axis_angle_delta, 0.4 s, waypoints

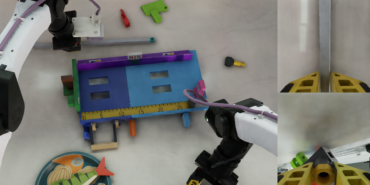R 107 -174 34, -54 40 -74, -66 -75 8, 22. L 525 131 29, 16 -22 -96, -99 -7 -15, 11. Camera 3 2 859, 40 -5 -91, -3 -100 4

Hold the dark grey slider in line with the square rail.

right gripper: 0.0
left position: 0.4 -0.2 4.4; rotation: -0.46 -0.88 -0.15 3.2; gripper: 0.0
